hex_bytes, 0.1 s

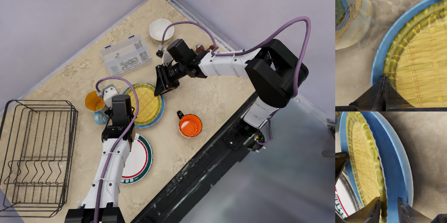R -44 711 257, -75 64 -16, 56 75 34, 22. L -188 731 167, -36 76 54, 83 0 55, 0. Camera 767, -1 97 24, 100 1 0

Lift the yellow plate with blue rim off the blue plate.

7FE8037FC801808800D858107FF7F47E680280DFFF
